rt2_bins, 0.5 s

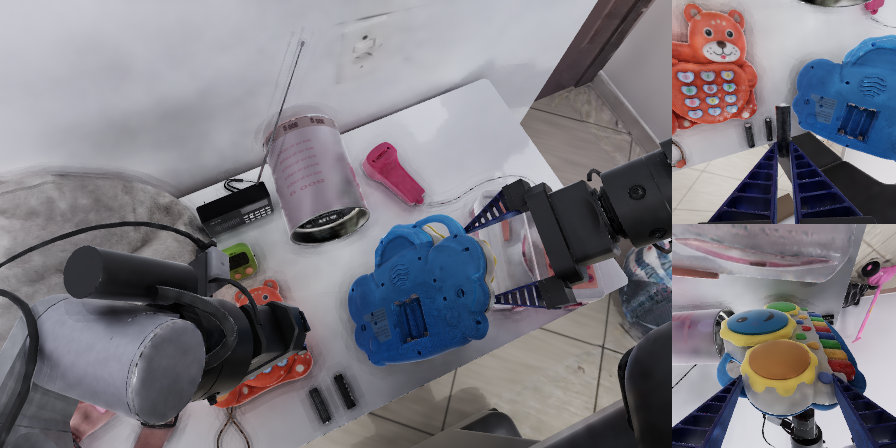R 268 -36 172, 16 72 -68, -98 22 0, 88. L 278 211 153, 1 -42 -91, 1 -91 42, 13. Camera 186 199 746, 33 -15 -93, -42 -91 0

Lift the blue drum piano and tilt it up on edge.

0 127 121 123 124 129 129 139 128 128 128 128 128 128 255
